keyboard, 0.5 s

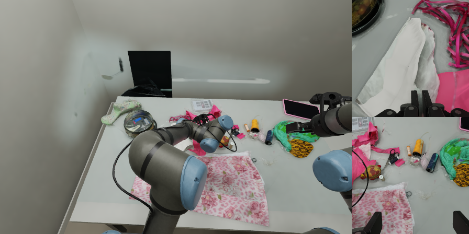R 469 547 406, 4 88 46, 100 -1 -7, 88. L 88 893 629, -47 81 34, 81 25 54, 9. Camera 961, 0 75 66, 100 0 0

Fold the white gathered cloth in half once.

L> d4 f9 i2 j1 x9
